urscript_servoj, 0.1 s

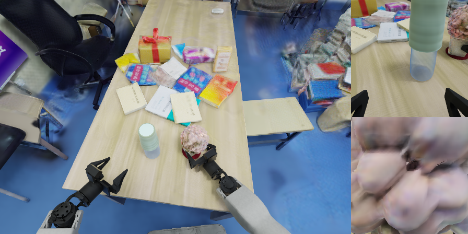R joints 16 -19 24 92 -9 15 3, 481 -61 52, 87 48 -8, 48 -88 1, 89. L joints -36 26 8 -112 17 1 33, 398 266 137, 77 -58 -27, -60 -80 -1, 89. Torso joints -245. Base. Head -5 56. Camera 164 55 799, 55 -5 -83, -9 -100 0
servoj([0.2713, -0.3241, 0.4198, 1.6098, -0.1655, 0.2627, 0.0610]) # right
rq_move(2) # right
servoj([-0.6212, 0.4569, 0.1417, -1.9616, 0.3000, 0.0133, 0.5790]) # left
rq_move(4) # left
set_torso([-0.245])
set_base([0.000, 0.000, 0.0000])
set_head([-0.0879, 0.9833])

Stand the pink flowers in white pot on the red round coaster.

rq_move(0) # right
rq_move(0) # left
set_base([0.000, 0.000, 0.0007])
